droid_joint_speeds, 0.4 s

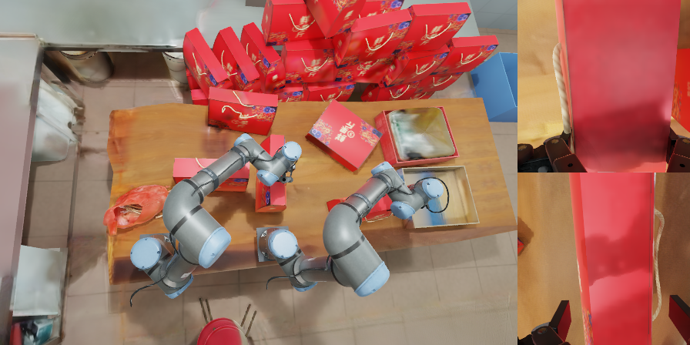R joints -149 -102 -103 -66 90 23, 165 -805 292, 0 0 -100, -99 -13 0, 88. L joints -137 -118 -88 -63 90 137, 344 -297 233, 0 0 -100, 9 100 0, 72. Camera 13 -13 1515, 24 -15 -96, -6 -99 13

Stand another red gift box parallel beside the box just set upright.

[0.00, 0.00, 0.00, 0.00, 0.00, 0.00, 0.00, 0.00, 0.03, 0.06, -0.09, 0.00, -0.06, 0.64]
